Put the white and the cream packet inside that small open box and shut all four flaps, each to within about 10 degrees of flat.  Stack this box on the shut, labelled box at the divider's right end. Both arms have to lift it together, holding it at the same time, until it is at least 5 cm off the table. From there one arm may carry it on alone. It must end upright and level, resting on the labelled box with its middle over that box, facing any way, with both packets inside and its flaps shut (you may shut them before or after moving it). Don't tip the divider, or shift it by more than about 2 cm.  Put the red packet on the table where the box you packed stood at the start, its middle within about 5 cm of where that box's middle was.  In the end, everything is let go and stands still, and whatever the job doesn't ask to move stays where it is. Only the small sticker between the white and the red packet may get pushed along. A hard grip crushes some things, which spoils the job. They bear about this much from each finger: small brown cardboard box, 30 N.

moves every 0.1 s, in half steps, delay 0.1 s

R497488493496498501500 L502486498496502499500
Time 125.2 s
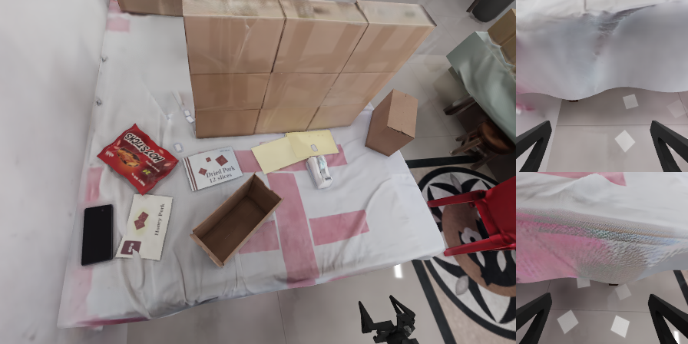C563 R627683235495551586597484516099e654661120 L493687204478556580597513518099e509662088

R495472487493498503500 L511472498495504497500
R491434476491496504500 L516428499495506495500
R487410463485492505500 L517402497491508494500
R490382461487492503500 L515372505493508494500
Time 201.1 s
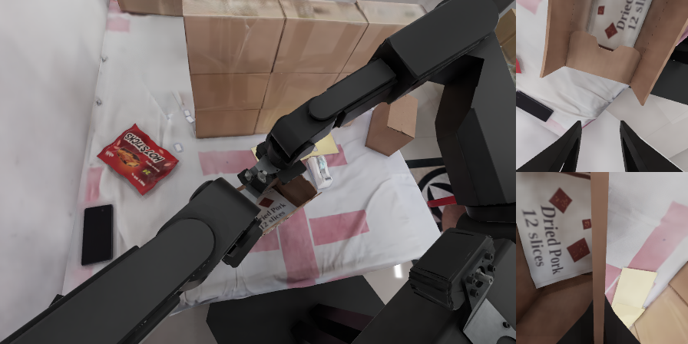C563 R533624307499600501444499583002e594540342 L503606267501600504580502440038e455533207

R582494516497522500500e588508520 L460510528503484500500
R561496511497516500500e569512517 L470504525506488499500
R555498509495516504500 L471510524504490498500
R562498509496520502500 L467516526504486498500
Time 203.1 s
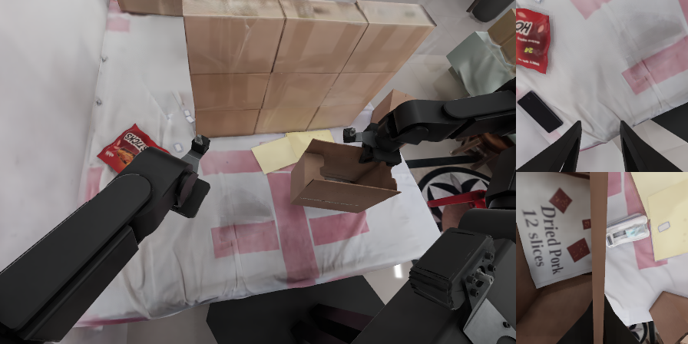C563 R595621321500600500510500600002e671552331 L482617286502599513593503463038e451542213

R576498514498528506500 L464516531505486496500
R549500510498520506500 L471506524506490499500
R548500514499520504500 L470508525504490501500
R559498520500522503500 L471510528504490501500
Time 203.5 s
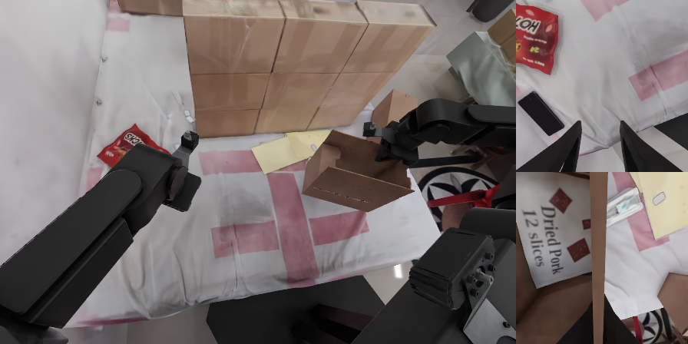C563 R608620323500600501522499598002e687560317 L478620290502599515595503468038e450546214

R572498523500532507500 L464516531503488500500
R546498522501524506500 L472510522503490500500
R549498520499526502500 L470510525504490501500
R559490527500528503500 L469514530506490499500
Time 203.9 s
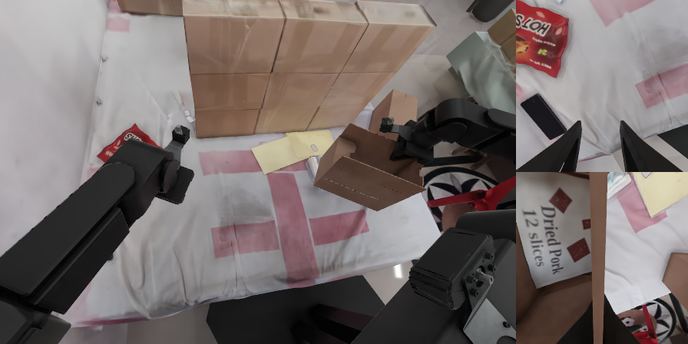C563 R618619325499600500535500594002e696564306 L475622294502599517596503472038e450547216

R573490529500534503500 L464516531503488500500
R571488530500536503500 L460516533503486500500
R571486530500536503500 L461516539506486499500e496528517
R564490528500534503500 L465516529506488499500e495528511
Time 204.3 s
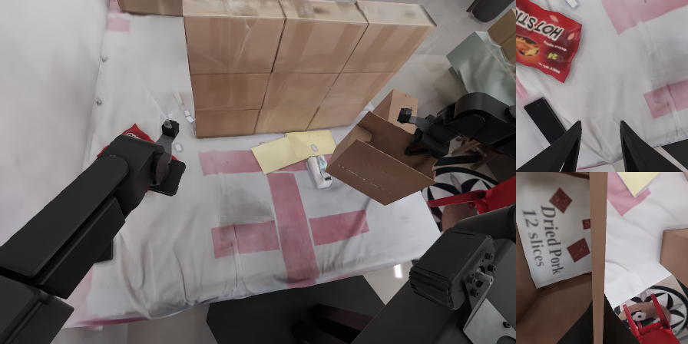C563 R630617329499600501551500586002e702562295 L469625299501598519598503479038e450549219

R563486529500536503500 L462518530504486498500
R567482530499538502500e510466451 L458514536506486499500
R559484527500532500500e505460457 L465512532504488501500
R564484527502532501500 L463516528503488500500
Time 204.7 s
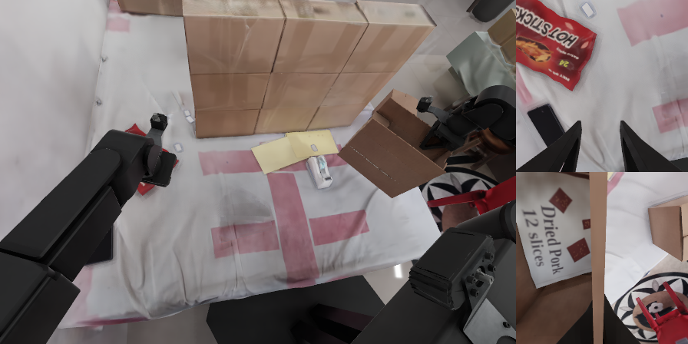C563 R641614334499600501568500573002e704558285 L464628305500598522599503486038e449553222

R564480530502536504500 L462518534506486499500
R561482528503534502500e501464464 L463516528503486500500
R560480530503532502500e496454468 L466514528504488498500
R575482525500536497500 L460516536507486497500e500528517
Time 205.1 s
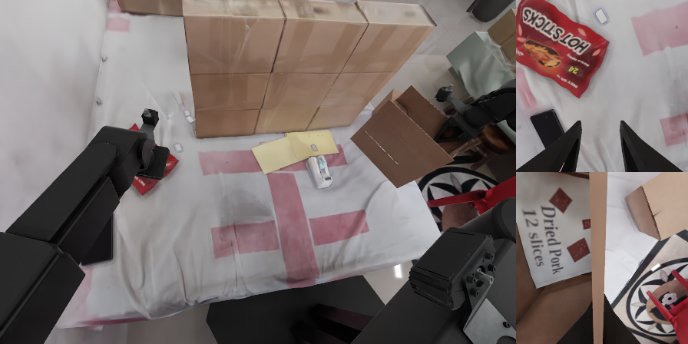C563 R650611338498600502580501560002e705553279 L459631310499597524600503492038e450556226

R564480527503532500500 L465516526503488500500e500528514
R562480531503534502500e492458480 L463518528503488500500
R566480534502538501500e486448485 L459516535506486499500
R569484526501532496500 L463514528506488499500
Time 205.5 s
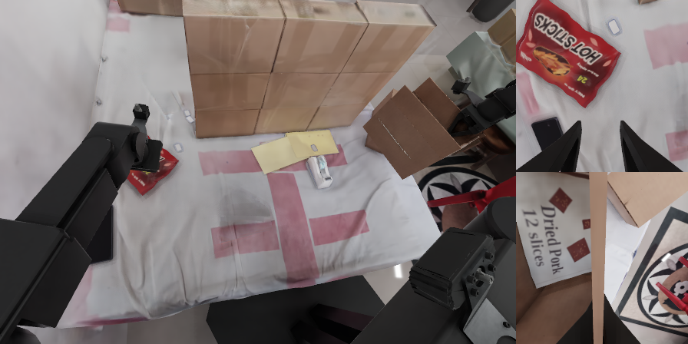C563 R660608342498600501590502543002e704547277 L454634316498596527600503499038e450560230

R557480540504532501500 L462518527504486498500
R554482552503538500500e486470517 L454520534504484498500
R541488543504526501500e480458518 L467514526503488500500
R531498546500522497500 L470514523504488498500
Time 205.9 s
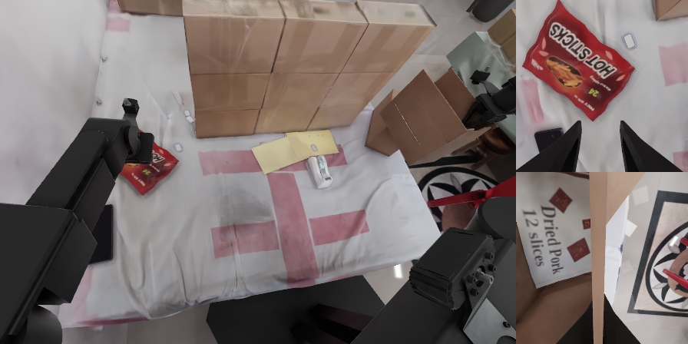C563 R670605349499600501597500523002e702542278 L448638321496596529600502505038e451563235

R528494561500530500500 L462514527506486499500
R521494561503524502500 L465516522503488500500
R516502557502520501500e478482546 L472514519501490498500
R517500556503522500500e474474545 L469512520504488498500
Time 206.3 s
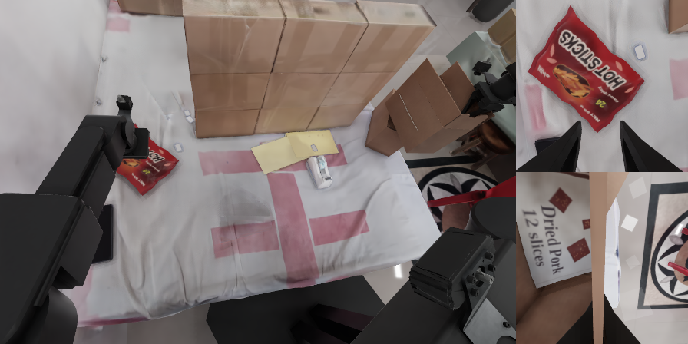C563 R672605358499600500600501508002e699541286 L444640325495595530599502511038e452565239

R523500555501522496500 L468512522504488498500e504526515
R512498542504514501500 L478512511502492497500e501522508
R509498536504510501500 L480508508503494500500
R515500530501512498500e480480525 L479504505502494501500
